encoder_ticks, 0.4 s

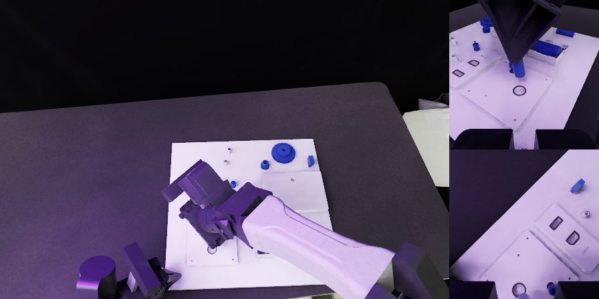R joints 40 101 75 -36 1 1, 302 3 83, 37 30 -88, 63 -77 1, 13. L joints -13 80 11 37 44 23, 244 89 17, 45 -80 -39, -87 -49 0, 0. Camera 14 7 814, 57 -6 -82, -11 -99 0
2503,3195,2906,1638,2060,2054,13,1903,2960,2171,2472,2543,2311,0

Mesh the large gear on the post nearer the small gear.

2509,3212,2878,1669,2046,2049,0,1904,2958,2170,2455,2540,2314,0
